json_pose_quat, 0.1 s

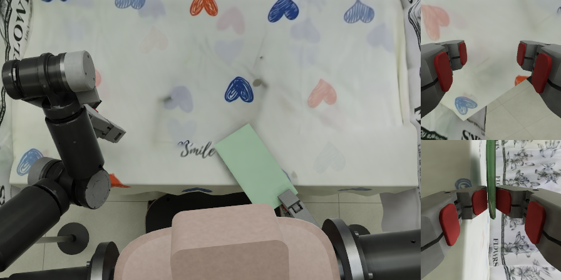R 153 -169 45, 89 45 -4, 4 1 100, 11. L 368 246 98, 8 -8 -99, -75 -67 0, 90. Camera 81 16 1173, 19 -2 -98, -11 -99 0
{"right": {"position": [0.153, -0.169, 0.045], "rotation": [0.361, 0.383, 0.612, 0.590], "gripper": 0.011}, "left": {"position": [0.368, 0.246, 0.098], "rotation": [0.022, 0.911, -0.408, 0.054], "gripper": 0.090}}

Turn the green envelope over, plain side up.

{"right": {"position": [0.154, -0.170, 0.038], "rotation": [0.365, 0.385, 0.610, 0.589]}, "left": {"position": [0.368, 0.245, 0.098], "gripper": 0.089}}
